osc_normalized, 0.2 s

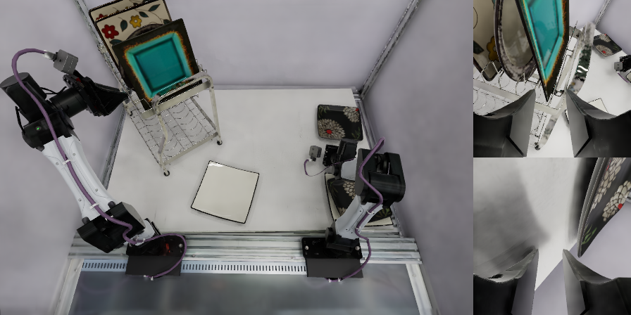R 392 -417 21, 74 -15 -66, 65 -7 75, 29. L 317 346 452, 77 -63 -11, -60 -77 20, 38. Camera -171 15 969, 49 1 -87, 2 -100 -1

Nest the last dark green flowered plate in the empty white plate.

[-0.001, -0.001, -0.002, 0.000, 0.003, -0.006, 0.35, 0.000, 0.000, 0.000, 0.000, 0.000, 0.000, 0.16]
